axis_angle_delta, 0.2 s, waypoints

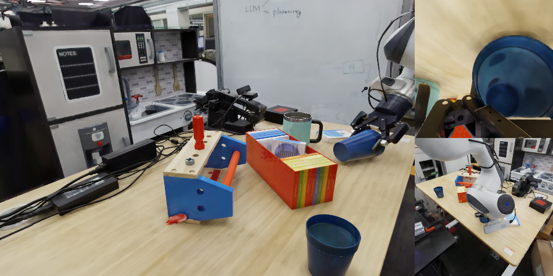R 417 -261 44, 34 60 -73, -87 49 0, 77. Camera 302 567 360, 61 -70 -36, -76 -64 -5

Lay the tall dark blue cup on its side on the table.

position: 0.0 0.0 0.0; gripper: 4.2
